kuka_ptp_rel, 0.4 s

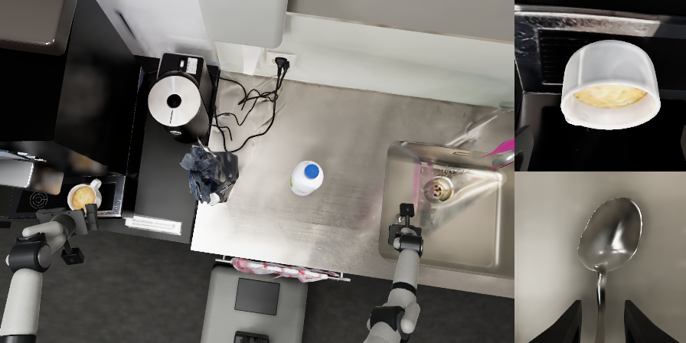R joints -31 30 -25 -35 23 40 -22, 445 -447 22, 20 -5 -98, 8 -99 7, 25. L joints -70 97 -68 -95 -81 -46 -3, 355 516 399, 45 12 -88, -27 96 0, 90. Camera 350 40 1465, 16 2 -99, 15 -99 0

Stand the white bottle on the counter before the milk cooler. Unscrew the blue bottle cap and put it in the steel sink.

R: PTP_REL {A1 -2.95, A2 10.51, A3 -15.47, A4 -11.73, A5 20.88, A6 2.30, A7 7.08}
R: GRIP(26.1)
L: PTP_REL {A1 -2.41, A2 5.03, A3 -7.01, A4 -12.28, A5 -0.08, A6 10.12, A7 -2.02}
L: GRIP(89.9)
